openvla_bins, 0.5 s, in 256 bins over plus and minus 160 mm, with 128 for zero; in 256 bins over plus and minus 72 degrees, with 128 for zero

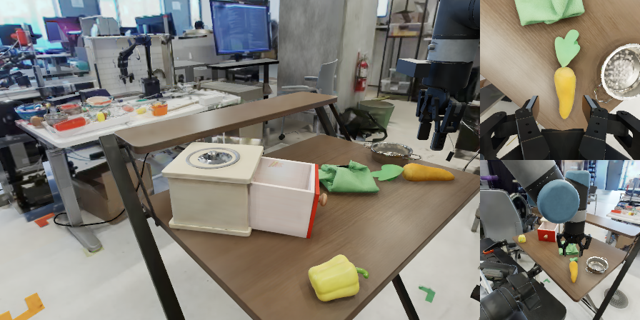R 400 -46 636, 2 92 40, 11 -40 91, 55. Camera 322, -4 -92 -39

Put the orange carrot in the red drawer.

131 128 131 127 129 125 164
